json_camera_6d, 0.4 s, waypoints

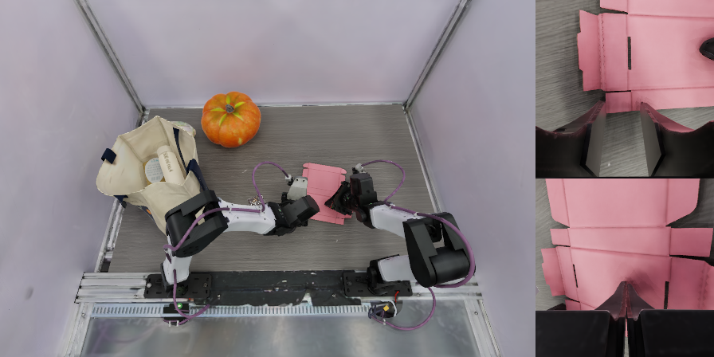R 216 85 1036, -31 -16 94, 84 43 34, 0. L 104 118 1013, 27 -23 93, 96 11 -25, 37. Camera 962, -2 -50 -87
{"right": {"position": [0.216, 0.085, 1.036], "rotation": [0.457, -0.890, -0.001, 0.835, 0.428, 0.345], "gripper": 0.000}, "left": {"position": [0.104, 0.118, 1.013], "rotation": [0.046, -0.967, -0.250, 0.961, 0.111, -0.254], "gripper": 0.037}}

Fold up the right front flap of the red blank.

{"right": {"position": [0.222, 0.099, 1.042], "rotation": [0.446, -0.895, 0.019, 0.848, 0.429, 0.311], "gripper": 0.000}, "left": {"position": [0.112, 0.109, 1.006], "rotation": [0.097, -0.821, -0.563, 0.972, 0.199, -0.122], "gripper": 0.036}}
